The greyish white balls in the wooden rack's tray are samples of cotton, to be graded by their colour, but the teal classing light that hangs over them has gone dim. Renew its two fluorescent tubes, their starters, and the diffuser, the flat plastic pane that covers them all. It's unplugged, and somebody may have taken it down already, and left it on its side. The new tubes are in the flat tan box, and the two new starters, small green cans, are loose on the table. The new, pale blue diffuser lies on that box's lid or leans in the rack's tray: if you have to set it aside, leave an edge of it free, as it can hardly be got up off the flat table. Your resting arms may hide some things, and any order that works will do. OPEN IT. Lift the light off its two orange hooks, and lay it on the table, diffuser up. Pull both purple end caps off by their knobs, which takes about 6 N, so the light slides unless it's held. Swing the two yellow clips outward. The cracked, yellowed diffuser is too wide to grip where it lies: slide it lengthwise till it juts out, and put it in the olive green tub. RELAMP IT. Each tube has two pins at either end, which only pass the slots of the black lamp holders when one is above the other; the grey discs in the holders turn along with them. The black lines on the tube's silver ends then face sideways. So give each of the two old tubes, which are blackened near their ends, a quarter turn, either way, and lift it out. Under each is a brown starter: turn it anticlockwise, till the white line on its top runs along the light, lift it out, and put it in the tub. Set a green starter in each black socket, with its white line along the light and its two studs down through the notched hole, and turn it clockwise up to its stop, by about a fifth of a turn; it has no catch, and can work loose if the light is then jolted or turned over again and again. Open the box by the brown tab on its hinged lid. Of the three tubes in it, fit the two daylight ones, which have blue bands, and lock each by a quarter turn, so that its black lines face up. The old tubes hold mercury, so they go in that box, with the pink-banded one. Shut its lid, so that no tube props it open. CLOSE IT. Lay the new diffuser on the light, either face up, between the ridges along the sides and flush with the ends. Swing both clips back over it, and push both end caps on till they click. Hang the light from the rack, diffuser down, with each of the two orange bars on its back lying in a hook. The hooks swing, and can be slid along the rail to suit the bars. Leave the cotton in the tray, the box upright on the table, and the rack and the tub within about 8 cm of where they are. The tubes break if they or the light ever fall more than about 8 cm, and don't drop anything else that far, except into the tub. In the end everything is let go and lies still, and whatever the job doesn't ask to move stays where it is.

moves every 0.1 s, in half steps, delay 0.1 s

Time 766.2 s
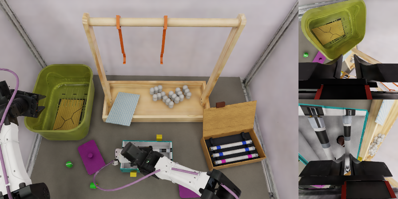C560 R495742322483583553501447585015 L389686355491574566520436574040

R501504498498500499485
R506510487481498497490
R509516474465496495490
R511518468450494495490
R515518460440494494490
R515516457433494493490
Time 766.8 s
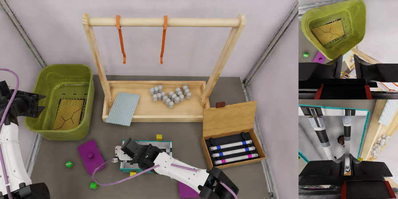C560 R495742322483590540501460592015 L389686355491574566520436574040

R517514454430492494490
R517512452427492494490
R519508449426492495490
R514506465433494496490
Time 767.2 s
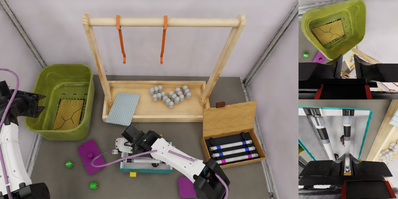C560 R495742322483598514502487599015 L389686355491574566520436574040

R509506476442494498490
R506504484450496500490
R505504488462496502490
R504504485473494501490
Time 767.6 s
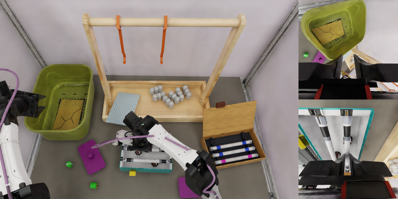C560 R495742322483598493504507600015 L389686355491574566520436574040

R504504485483492502490
R506504484489492501490
R504504485492492501490
R506496484490492500490
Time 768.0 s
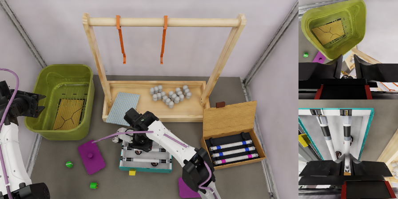C560 R495742322482598488504513599015 L389686355491574566520436574040

R507488482490492500490
R506480484490492500490
R504474485494492501490
R503474487496494502490
R504480485496494502490
